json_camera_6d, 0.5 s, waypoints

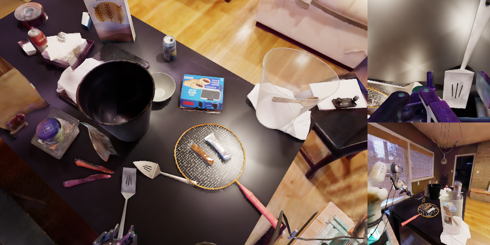R -201 362 800, 10 -23 97, -99 -4 9, 48. Camera 959, 0 -46 -89
{"arm": {"position": [-0.201, 0.362, 0.800], "rotation": [-0.016, 0.974, 0.228, -0.995, -0.038, 0.094], "gripper": 0.048}}

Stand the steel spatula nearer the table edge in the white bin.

{"arm": {"position": [-0.235, 0.408, 0.802], "rotation": [-0.033, 0.947, 0.320, -0.999, -0.043, 0.024], "gripper": 0.047}}
